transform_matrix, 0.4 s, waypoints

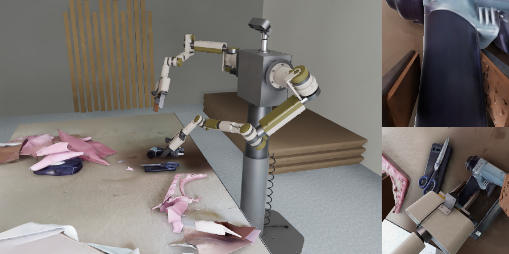R 542 -225 288, 34 49 -80, 11 -87 -48, 81. L 535 -155 23, 61 -29 -74, -43 -90 0, 40. Camera 1032 1673 881, -32 -88 -34, -94 34 0
right matrix: 0.933 0.110 0.342 0.542 -0.077 -0.868 0.490 -0.225 0.351 -0.483 -0.802 0.288; gripper: 0.081
left matrix: 0.669 -0.429 0.607 0.535 -0.320 -0.903 -0.286 -0.155 0.671 -0.003 -0.742 0.023; gripper: 0.040

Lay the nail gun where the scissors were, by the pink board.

right matrix: 0.933 0.111 0.342 0.542 -0.076 -0.868 0.490 -0.225 0.352 -0.483 -0.802 0.288; gripper: 0.082
left matrix: 0.668 -0.429 0.608 0.535 -0.319 -0.903 -0.286 -0.154 0.672 -0.003 -0.741 0.047; gripper: 0.000
